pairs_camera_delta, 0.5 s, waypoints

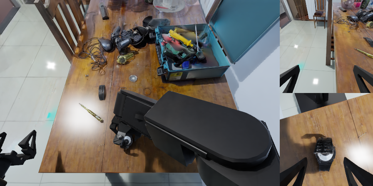R -50 163 554, -12 81 58, -96 -24 14, 68. L -413 142 491, -5 -64 76, 100 -7 2, 99. Base. Camera 611, 0 -49 -87

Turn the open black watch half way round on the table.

R: position x=-4 y=+23 z=+21 rotation rx=+0.2 ry=+0.1 rz=+0.6 grip=+2 | L: position x=+0 y=+0 z=+0 | base forward=+0 left=+0 turn_left=+0.0
